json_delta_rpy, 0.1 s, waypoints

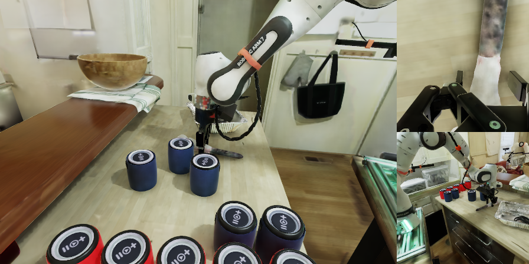R 654 -21 15, -1 0 -100, -18 98 0, 57. Camera 372 624 440, 38 -80 -45, -89 -45 4

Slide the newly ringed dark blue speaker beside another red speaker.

{"arm": {"position": {"x": -0.2, "y": 0.8, "z": 25.6}, "rotation": {"roll": 0.0, "pitch": 0.3, "yaw": 0.2}, "grip": 0.66}}
